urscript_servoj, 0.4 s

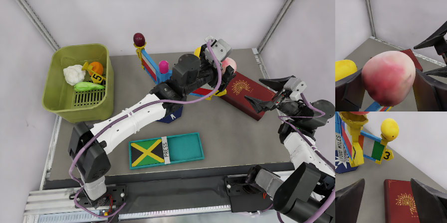R joints -34 65 29 53 -76 -1, 313 -316 266, 73 68 6, 64 -71 28, 83. L joints -53 110 99 11 6 1, 352 -188 351, 51 -86 -1, -86 -51 0, 73. Camera -33 32 816, 45 -3 -89, -7 -100 -1
servoj([-0.5925, 1.1388, 0.5030, 0.9200, -1.3340, -0.0206]) # right
rq_move(17) # right
servoj([-0.9300, 1.9144, 1.7200, 0.1883, 0.1123, 0.0102]) # left
rq_move(45) # left

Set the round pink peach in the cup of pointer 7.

servoj([-0.5925, 1.1398, 0.5030, 0.9200, -1.3340, -0.0206]) # right
servoj([-0.9232, 1.8875, 1.6524, 0.2318, 0.1104, 0.0101]) # left
rq_move(160) # left
